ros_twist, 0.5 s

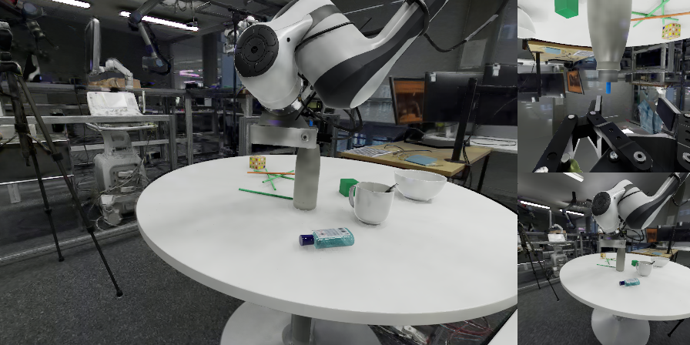R 621 165 270, 58 -76 -30, 79 61 1, 72. Camera 84 629 307, 81 -52 -26, -54 -84 3

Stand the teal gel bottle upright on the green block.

twist: {linear: {x: -0.066, y: 0.047, z: -0.062}, angular: {x: 0.48, y: 0.84, z: 0.95}}
gripper: {position: 0.072}
